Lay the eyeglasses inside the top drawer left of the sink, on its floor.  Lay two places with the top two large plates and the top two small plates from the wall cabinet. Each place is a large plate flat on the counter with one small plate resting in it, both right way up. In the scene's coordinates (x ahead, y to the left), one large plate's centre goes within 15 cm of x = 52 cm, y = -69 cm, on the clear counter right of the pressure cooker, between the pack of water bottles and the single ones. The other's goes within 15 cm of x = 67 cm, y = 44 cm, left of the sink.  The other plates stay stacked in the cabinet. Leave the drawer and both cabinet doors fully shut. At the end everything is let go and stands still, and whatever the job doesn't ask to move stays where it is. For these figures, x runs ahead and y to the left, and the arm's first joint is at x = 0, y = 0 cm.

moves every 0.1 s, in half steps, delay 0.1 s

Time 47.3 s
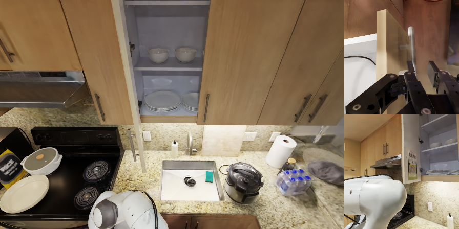C535 R408829332549581533498539408025e444680336

R429506503508490521500e522538515
R436504504508494518500e520534513
R448502504505496515500e519530512
R459502503503500511500e516526509
R473502503500502508500e513522509
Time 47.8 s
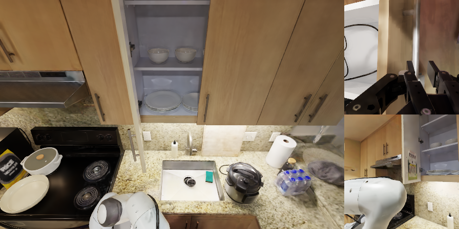C535 R398830332536583542501545410025e446684337

R485502502e512516508
R493500502
R494500500497506500500
R496500499497506500500
R496500499497506500500
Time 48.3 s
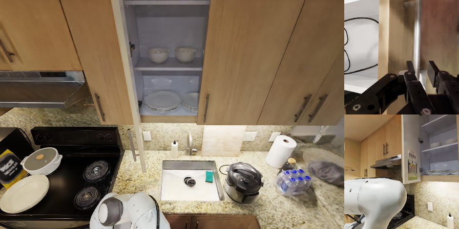C535 R395830333533584543501546411025e447685338

hold
hold
R506512505
R509522511
R512530514
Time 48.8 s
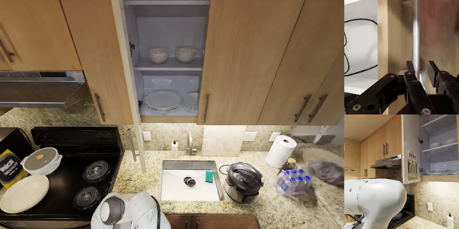C535 R395830333534584541498545411025e447687338

R515536516e484504482
R512534516e478498477
R508530515
R501522514
R498518511
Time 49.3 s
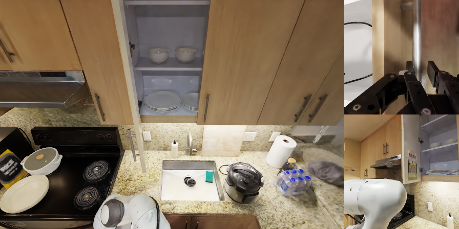C535 R399837336535584541498545411025e447689337

R496514507e473488476
R496510504e475486477
R494504503
R492496503
R490492505
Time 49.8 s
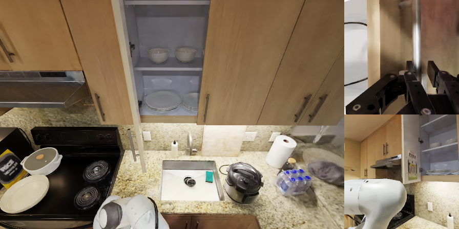C535 R399839336535584541497545411025e446690336

R493492507
R495490506500496500474
R499492504500496500474
R504496501499498499478
R506500497499498499487
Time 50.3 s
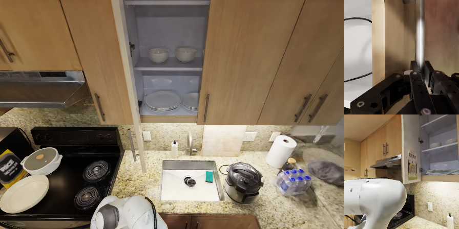C535 R398838337534584542498545411013e444688334

R506500497499498499487
R506500497499498499487
R506500497
R506500497
R506500497
R506500497
R506500508
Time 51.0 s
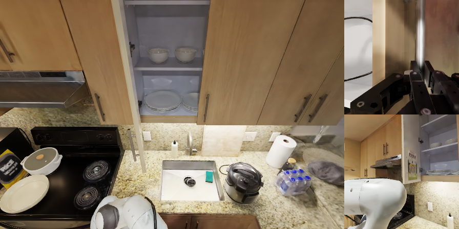C535 R398838337534584542499545411013e444688334

R507500520
R507500536
R508500556e503492506
R508500583e506492508
R509500606503504497490
R508500621506504497490
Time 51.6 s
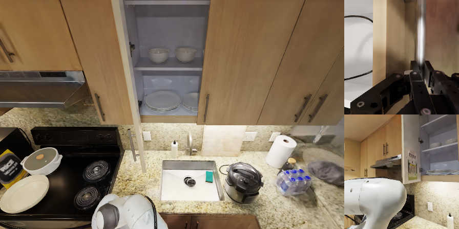C535 R398839343533586540500542409013e445687336

R508500627507504498490
R507500602507504498490
R507500602507504498490e504506504
R507500604508502500490e504508501
R507500585508502500490
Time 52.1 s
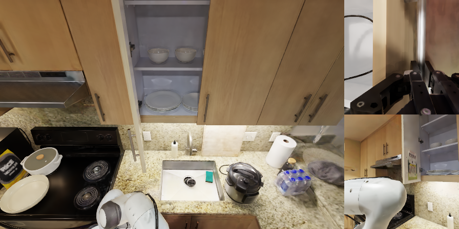C535 R398838357532586540500543409013e447686338

R507500593511502502490
R507500599513500504490
R506500603516498509490
R506500606519494512490
R504500599521490522490e507492510
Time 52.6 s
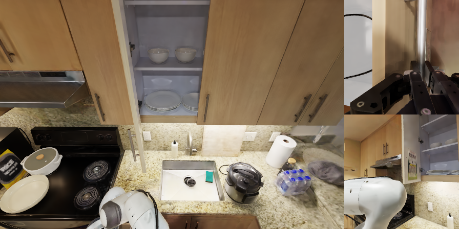C535 R398838371528586544500545411013e448685340

R504500590524486530490e506486508
R502500578524482533490
R503500562523480534490
R502500551532482530490
R502498545542486525490
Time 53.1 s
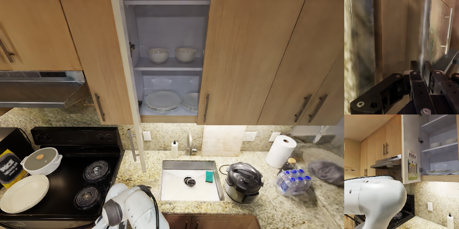C535 R398838383507584554501554416013e450683341

R502498542550486522490
R502496542555486520490
R500496544555484520490
R501496547552484520490
R500498541539488517490
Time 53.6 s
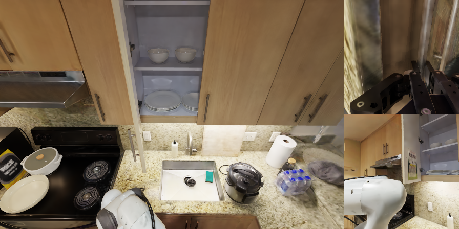C535 R397838388491567573502574432013e445685336

R500498538535490515490
R499498537533490514490
R499498537529490513490
R500498538526492510490
R499498540520496510490
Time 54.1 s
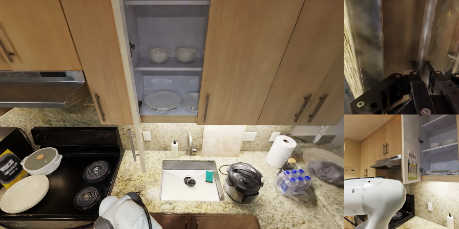C535 R397838391481554582502584445013e442689332

R500500541516498509490
R499500537514498508490
R500500533513500507490
R499500531513500507490
R499500531513500507490
R499500531513500507490
R499500531513500507490
R499500531513500507490
R499500531513500507490
R499500531513500507490
R499500531513500507490
R499500531513500507490
R499500531513500507490
R499500531513500507490
R499500531513500507490
R499500531513500507490
R499500518507500504490
R500500506500500500490
R500500506500500500514
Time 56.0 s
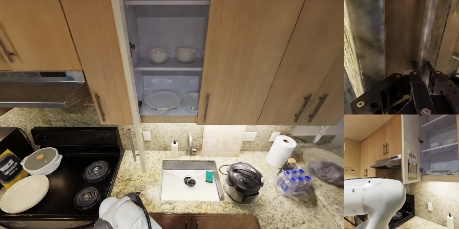C535 R397837393480553583502585447013e442690331

R500500506500500500510
R500500506500500500510
R498498509
R493496510
R493496510
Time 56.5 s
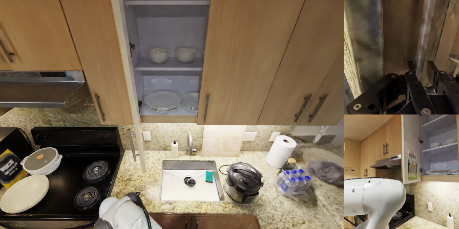C535 R398838392480554582503584446023e442689332

R493496510
R493496510
R493496510
R493496510
R493496510
R493488496496500504500
R492480482490500507500
R490472469485500508500
R490466455479498511500
R499442448477502501500
R513422439477506490500
R533394435476508478500
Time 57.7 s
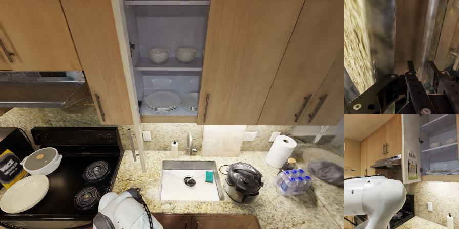C535 R398833391480559578501580440023e443681334

R547374431476508470500
R562350453483506468500
R574340467486504468500
R591350472487500469500
R602362474489498471500
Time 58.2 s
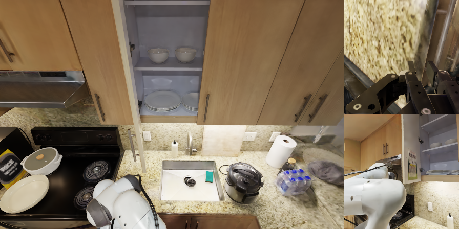C535 R405811386495568573510573432023e444656334

R611374477492498473500
R609382478495498476500
R608386483498498479506
R606388485499496480506
R606390488499498480506
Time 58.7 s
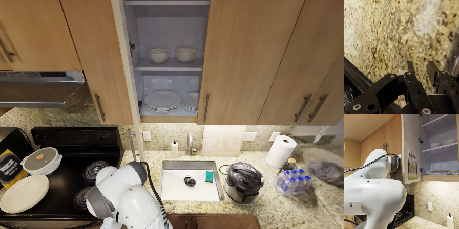C535 R427785390507568573522570432029e454630331

R607392490501498482500
R607392490501500484500
R606394491502500486500
R606396491502500486500
R604396493504500487500
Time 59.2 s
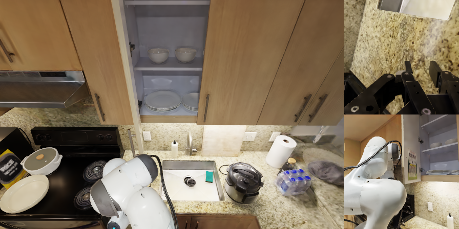C535 R447768393516565575528570434031e465614325

R603396494505502488505
R602396498504502490505
R600394500505500491505
R601394503505500491500
R601392506505500494500
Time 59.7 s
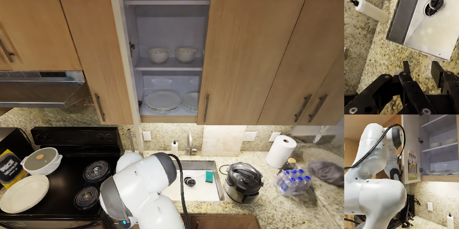C535 R470750396525560576531569435037e479601316

R598392508504502496500
R595392509501502499500
R593392512500502500500
R591392516500500503500
R589390519500500503500
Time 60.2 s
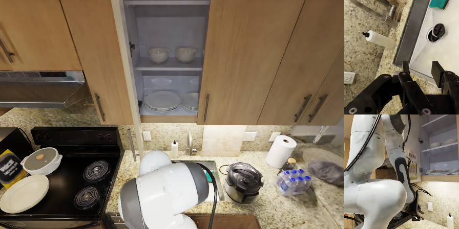C535 R492731400532557575529570435037e497592303

R587390523499500504500
R585390526497500506500
R572400525497500506500
R559410527496498507500
R529440521497498506500
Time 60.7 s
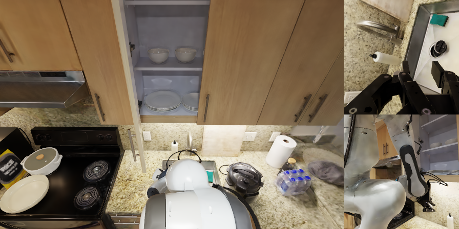C535 R514711404534559573524570432037e512589285

R506466517e498500485
R489488512e490498502
R482500511
R479502514
R481502512
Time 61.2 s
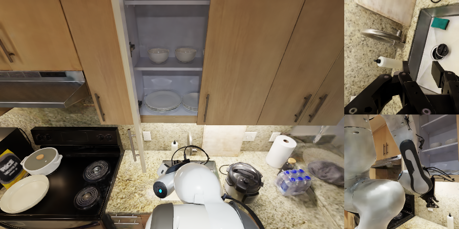C535 R516706405534559573522570432037e514590280

R485502513
R492504512
R498504509
R502504504
hold
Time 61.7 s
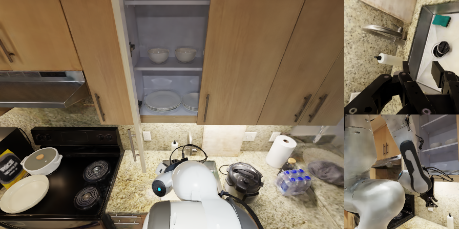C535 R514707407532560573523570432037e513589281

hold
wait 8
R499494501e503500494
R498482509501498499500e505500491
R497464519504498498500e509502487
R494444533508498497500e516502482
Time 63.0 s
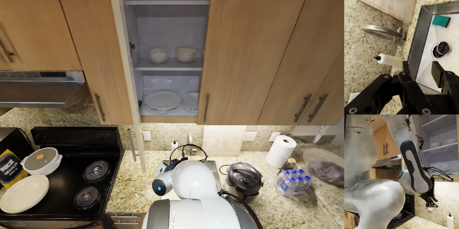C535 R514706407533560573524569432037e513589282

R492422544510498495500e523504478
R490404553511498497500e531504475
R493388558511498497500e540506471
R496374561513498495500e548510471
R498366561511498497500e557512471
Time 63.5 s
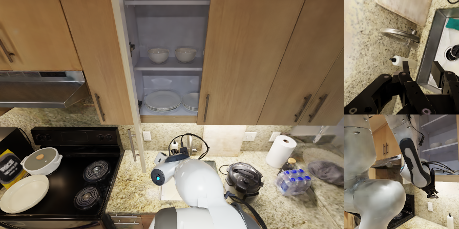C535 R513690416532556577526573437037e516590278

R500360557510498498500e564516472
R504358552507498501500e571518476
R506362546503498503500e576522480
R510368542500496506500e583526486
R512378538498492509500e587530493
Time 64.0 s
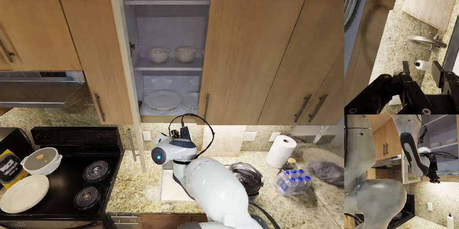C535 R513659428529551581526577442037e528593272

R514392535493490510500e592534503
R517408532491488513500e595538511
R515426530486484515500e596542520
R513444531484480518500e595546530
R510462531481476518500e592548538
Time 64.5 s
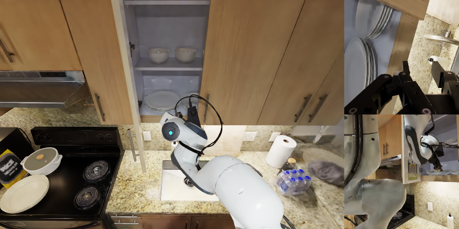C535 R517638434517556581524578442037e542599272

R507478531480472519500e590552547
R501494534478470521500e586554554
R496508534480468522500e579554559
R489520536481466521500e572554563
R482528535482466519500e565554565
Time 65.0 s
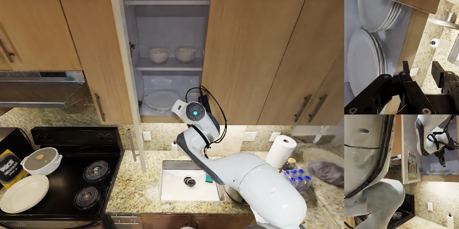C535 R520633439498563578524576439037e555606278

R477534534484466518500e557552565
R474536531485468516500e550548564
R471536528486470515500e539544561
R471536525486474512500e531538555
R473532521489478509500e523530549
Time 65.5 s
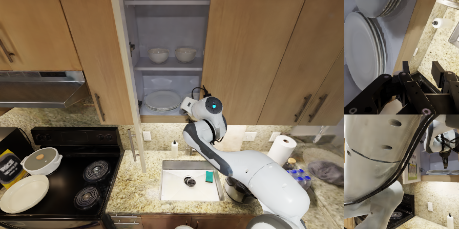C535 R520636444477566572526575439037e563614285

R474526517490484505500e516522539
R476522511492490503500e510514531
R479520508492492500500
R480520507492494500500
R482520505493496499500
